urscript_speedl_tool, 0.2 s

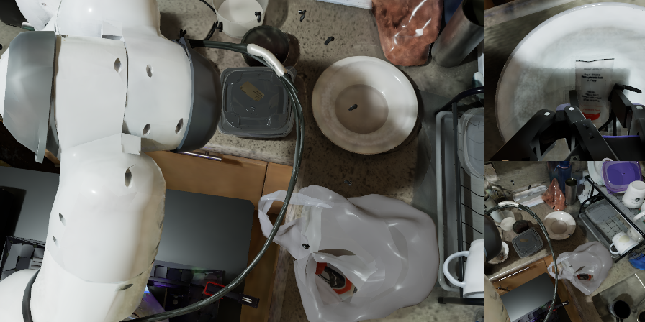R -332 1013 499, -1 100 -1, -90 0 44, 41. Camera 1036, 0 96 28, 100 0 0

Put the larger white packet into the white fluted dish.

speedl(in_tool([0.002, 0.002, -0.001, 0.00, 0.00, 0.00]), a=5)
rq_move(111)
